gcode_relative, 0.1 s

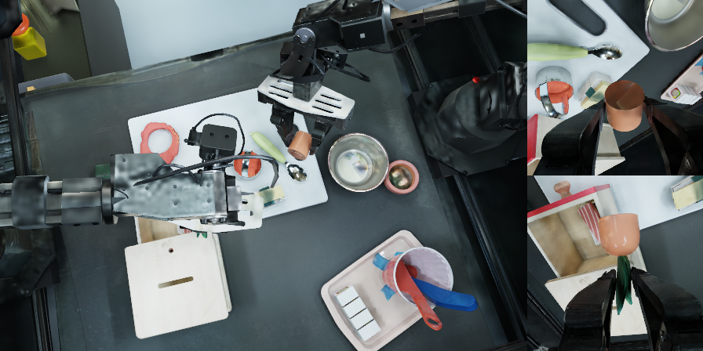R 63 -75 159, -8 -17 -98, 35 92 -18, 14. L -20 114 127, 42 -4 -91, 63 73 26, 35. Camera 156 -8 769, -21 7 -97, 26 96 1

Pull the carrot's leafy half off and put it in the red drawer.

T1 G91 G1 X-2.0 Y-9.0 Z1.8 A-1.0 B-2.8 C3.1 S0.0
T2 G91 G1 X4.0 Y13.5 Z-2.5 A-0.9 B1.6 C-2.2 S25.3
